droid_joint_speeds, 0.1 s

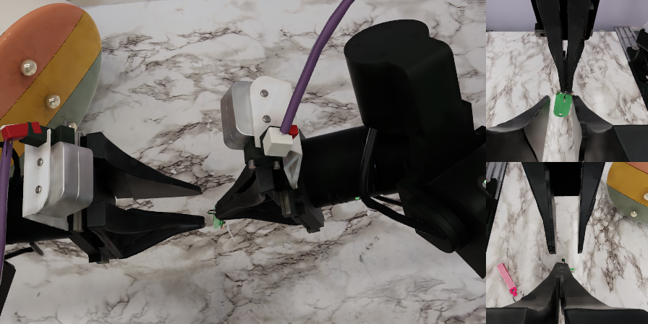R joints 29 93 82 -25 -56 -31, 303 8 266, 0 95 -32, 100 0 0, 2. L joints -18 87 55 33 72 -1, 307 44 271, 1 -100 0, -100 -1 0, 26. Camera 142 0 754, 38 -2 -92, -10 -99 -2

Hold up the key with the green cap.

[-0.01, 0.01, 0.00, -0.02, -0.01, 0.00, 1.00, 0.11, -0.02, -0.02, -0.02, 0.11, 0.00, 0.64]
